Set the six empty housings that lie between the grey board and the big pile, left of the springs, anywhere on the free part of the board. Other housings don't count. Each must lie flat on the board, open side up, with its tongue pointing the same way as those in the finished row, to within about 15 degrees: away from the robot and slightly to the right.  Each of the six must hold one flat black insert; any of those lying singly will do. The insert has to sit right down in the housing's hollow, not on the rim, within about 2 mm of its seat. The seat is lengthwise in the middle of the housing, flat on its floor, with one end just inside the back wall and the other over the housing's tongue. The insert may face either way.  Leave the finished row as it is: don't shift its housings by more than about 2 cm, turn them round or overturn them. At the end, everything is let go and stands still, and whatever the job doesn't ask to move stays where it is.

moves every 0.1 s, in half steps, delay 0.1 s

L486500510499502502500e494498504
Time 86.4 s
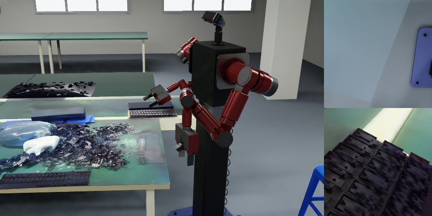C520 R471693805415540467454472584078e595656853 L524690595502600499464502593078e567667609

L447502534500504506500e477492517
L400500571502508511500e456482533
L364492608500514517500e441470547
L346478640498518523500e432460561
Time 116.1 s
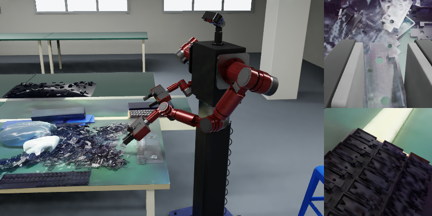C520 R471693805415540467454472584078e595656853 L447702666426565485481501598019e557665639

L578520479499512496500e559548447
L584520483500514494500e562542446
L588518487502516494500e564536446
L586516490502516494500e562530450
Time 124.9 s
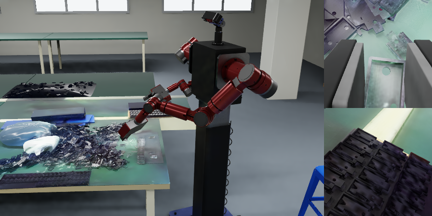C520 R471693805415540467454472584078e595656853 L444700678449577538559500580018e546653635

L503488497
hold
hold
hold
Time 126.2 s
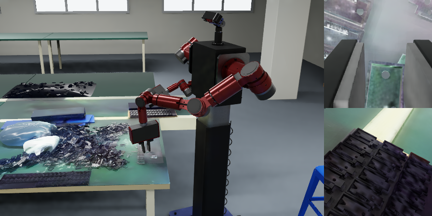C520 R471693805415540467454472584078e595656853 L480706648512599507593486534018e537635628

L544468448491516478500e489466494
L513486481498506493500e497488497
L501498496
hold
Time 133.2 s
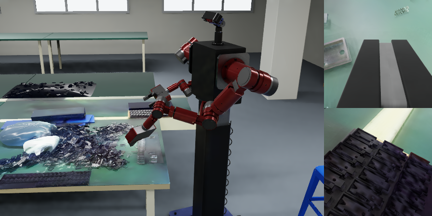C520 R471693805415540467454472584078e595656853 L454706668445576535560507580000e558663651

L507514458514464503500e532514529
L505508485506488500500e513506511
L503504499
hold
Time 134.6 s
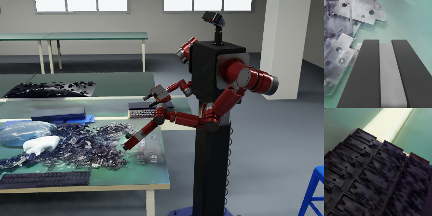C520 R471693805415540467454472584078e595656853 L447710664436571529540499592000e559665649

L480508508e485494471
L482510508e486494467
L487518502
L489516502
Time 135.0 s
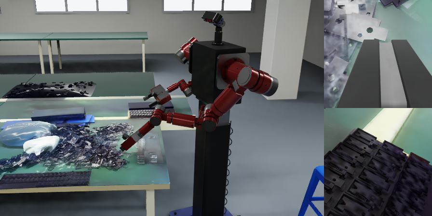C520 R471693805415540467454472584078e595656853 L443712666436571529540499592000e556663645

L497510508
L505502515
L508500518e507510492
L508500518e507510487
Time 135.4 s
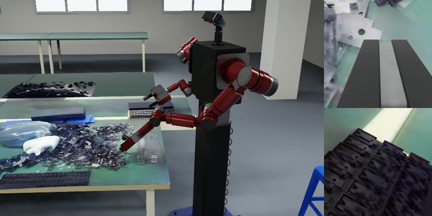C520 R471693805415540467454472584078e595656853 L442713668436571529540499592000e556662645

L508504513
L507502515
L505500510
L502500505
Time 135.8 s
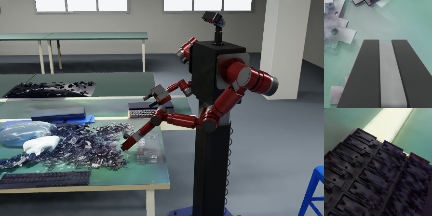C520 R471693805415540467454472584078e595656853 L444713671436571528540500592000e557664644

L502500505e501504485
L501490503e499504480
L499482496
L502480494500500500534
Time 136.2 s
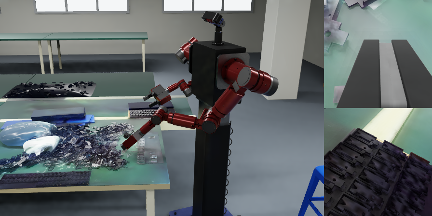C520 R471693805415540467454472584078e595656853 L444712671436571529540499592000e557665643

L507484492500500500534
L510486491500500500520
L511486493
L506492496e505506487
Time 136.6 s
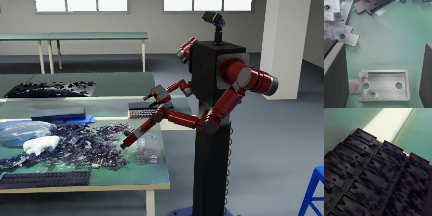C520 R471693805415540467454472584078e595656853 L445708670436571529540499592034e558665642

Le501502485
hold
hold
hold
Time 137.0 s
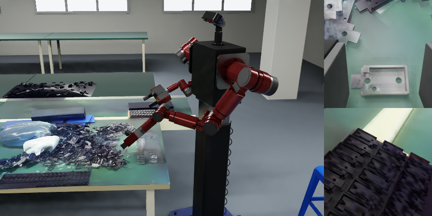C520 R471693805415540467454472584078e595656853 L446708669436572529540499592034e558666640

hold
L494508506
L488514509500498500500
L492508506
L494510504
L492514506
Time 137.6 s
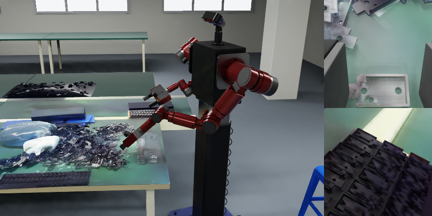C520 R471693805415540467454472584078e595656853 L444710671436571528540499592034e557665641

L492512504
L492510504
L492512504
L495512502e494496487
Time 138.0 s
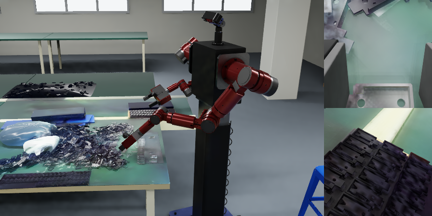C520 R471693805415540467454472584078e595656853 L443712671436571528540499592034e556663641

L497506501e497498486
L499504497497498501495
L500500500500498500495
L501502503501500498495
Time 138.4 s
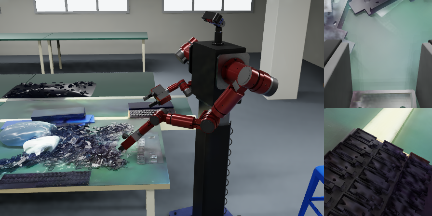C520 R471693805415540467454472584078e595656853 L442714672435571527539500592030e555663640

L500500500500500500495
L500500500500500500495
L501502498500500500495
L500500500500500500495
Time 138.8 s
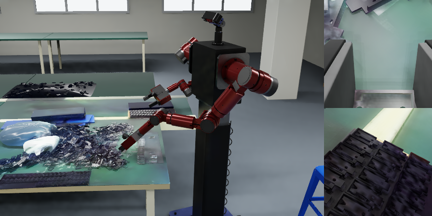C520 R471693805415540467454472584078e595656853 L442714672436571527539499592028e555663640

L500490500500500500508
L500478500
L501474503
L504474506
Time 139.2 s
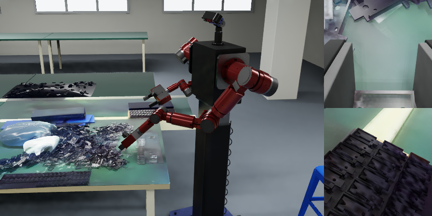C520 R471693805415540467454472584078e595656853 L442711672436571527539500592028e555663640

L502484505
L501496503e499500491
Le499500491
hold
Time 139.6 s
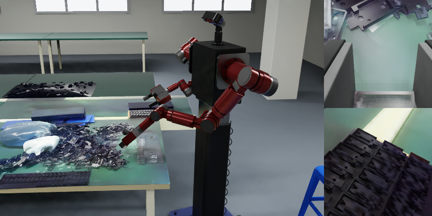C520 R471693805415540467454472584078e595656853 L443708673436571528539499592028e555663640

hold
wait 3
L500500506500504500500e498498499
L505502523498510499500e494494500
L512502543497518497500e490492499
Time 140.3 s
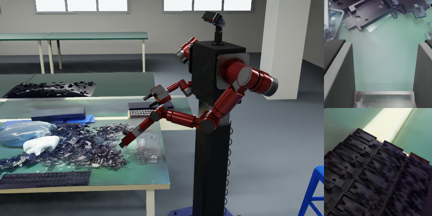C520 R471693805415540467454472584078e595656853 L443708674436572529541500591028e554663639

L523504561497528497500e485486499
L529502574499536497500e484484498
L536504583497542497500e479478499
L543502588497546497500e477474500
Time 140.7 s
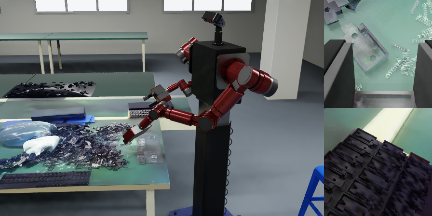C520 R471693805415540467454472584078e595656853 L449709688447574542561500579028e552660639

L553502589499548497500e476474502
L558498582498550499500e478474501
L564498576498550499500e477470500
L564496570502546501500e478470501
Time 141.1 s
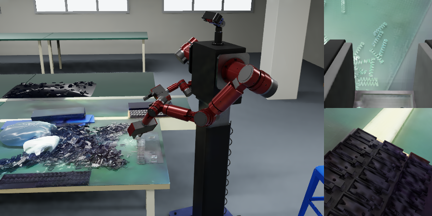C520 R471693805415540467454472584078e595656853 L462710707467575557586499550028e547654639

L563496561502544501500e480472501
L561494549502540501500e482472504
L554490540504536501500e484474503
L544492531504530501500e486478503
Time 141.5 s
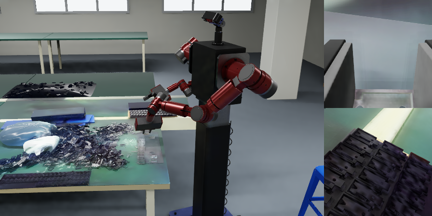C520 R471693805415540467454472584078e595656853 L476709720487573567598499520028e543649639

L536492524503524503500e489482500
L526494516504516501500e492488499
L514498507502510501500e496492501
L503498503e497496501
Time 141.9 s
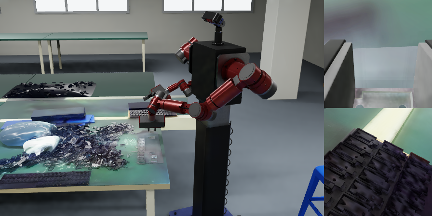C520 R471693805415540467454472584078e595656853 L483707724498571570600500504028e541645640

hold
hold
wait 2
L503508499
L504516499
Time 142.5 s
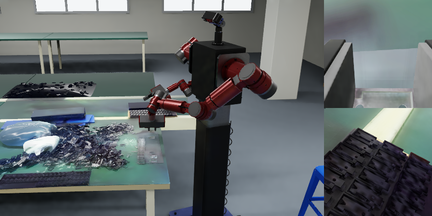C520 R471693805415540467454472584078e595656853 L483707725498571570600500503028e541645640

L506520500
L506518500e514522514
L504518501e514520515
L502514505
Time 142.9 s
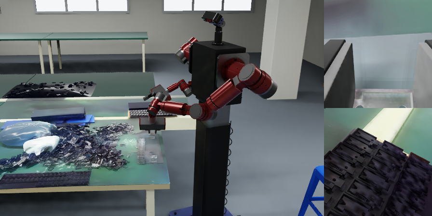C520 R471693805415540467454472584078e595656853 L484711724498572570600500503028e542647642

L501508503500498500514
L500502500500498500506
hold
hold
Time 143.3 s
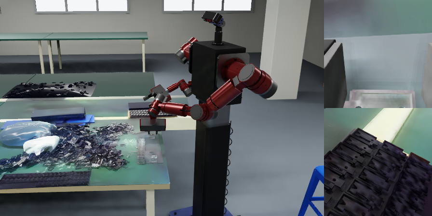C520 R471693805415540467454472584078e595656853 L484713725498571570600500503035e543648643

hold
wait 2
L500490500
L500478500
L499474496500500500490
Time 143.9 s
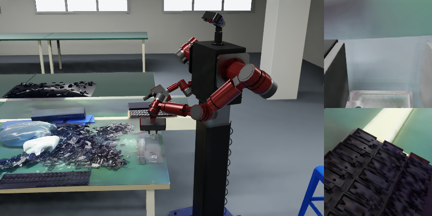C520 R471693805415540467454472584078e595656853 L484711725498571570600500503034e543649642

L501476492500500500490
L499476491e506508496
L499476491e504508499
L500474494
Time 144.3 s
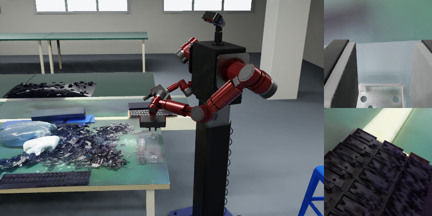C520 R471693805415540467454472584078e595656853 L484706723498572570600500503025e543649640

L499474491
L499474491
L499474491
L500486494
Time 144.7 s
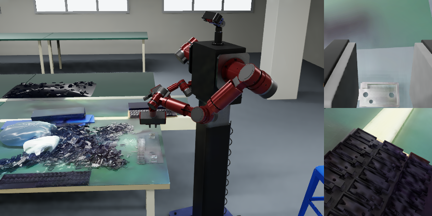C520 R471693805415540467454472584078e595656853 L484700721498571570600500503025e543650638

hold
hold
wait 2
L498502499e499498502
L493506495497494497500e501500504
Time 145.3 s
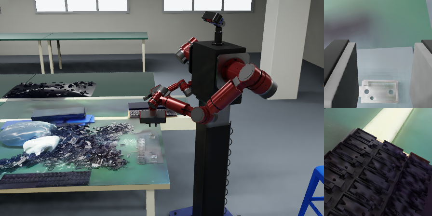C520 R471693805415540467454472584078e595656853 L484699721498571570600500503025e543650637

L486510491493488495500e502502507
L481516489491484495500e504504508
L476520485489478494500e505506510
L469524480489472494500e507508511
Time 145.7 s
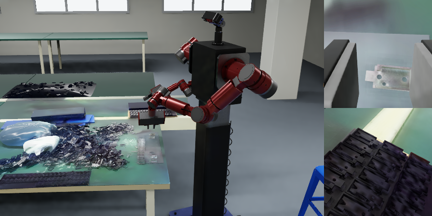C520 R471693805415540467454472584078e595656853 L480702718493576565599497514025e544650638

L466524475489468494500e508510513
L463524472487464493500e507508515
L461522471487460493500e506506519
L459518466489458494500e508508520
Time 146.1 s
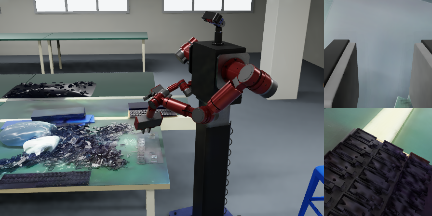C520 R471693805415540467454472584078e595656853 L472707712481582554591495540024e545652641

L459516466491456497500e510508520
L458512464492454499500e510508520
L458508462494454500500e510508520
L462504463496454501500e509506522
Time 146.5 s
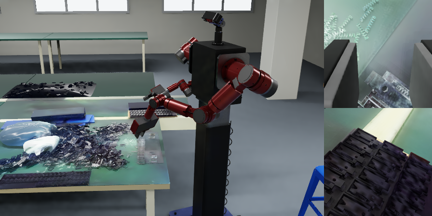C520 R471693805415540467454472584078e595656853 L462710704466586538572497570024e547654645

L462500463497454503500e509506522
L465496466498454506500e510506520
L467492467499456508500e510506519
L470488470501462509500e510506519
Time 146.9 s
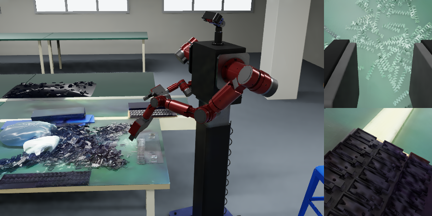C520 R471693805415540467454472584078e595656853 L454709695452585521542501591024e549655650

L475488474503466510500e509506516
L478486477503468510500e510506514
L484486479503472510500e508504513
L486488485504476508500e507504511
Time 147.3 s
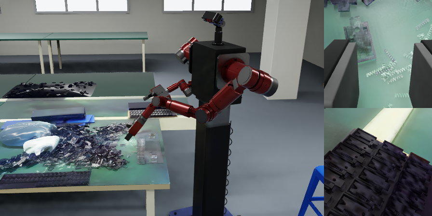C520 R471693805415540467454472584078e595656853 L448706689441580508517502599024e551656653

L490490488504482506500e505502510
L493492491502488505500e504502508
L498496495501492503500e503502503
L500500500e502500501
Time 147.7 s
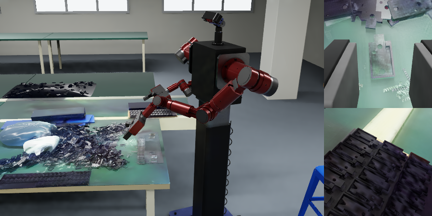C520 R471693805415540467454472584078e595656853 L446703686437577502504500600024e552656655

hold
hold
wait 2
L496508501
L489518500
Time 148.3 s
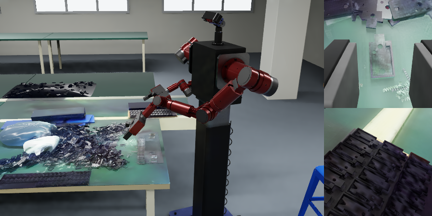C520 R471693805415540467454472584078e595656853 L445704686437577502503500600024e551656655

L489520500500502500500
L489518500e483488477
L490520499e479486476
L487518493
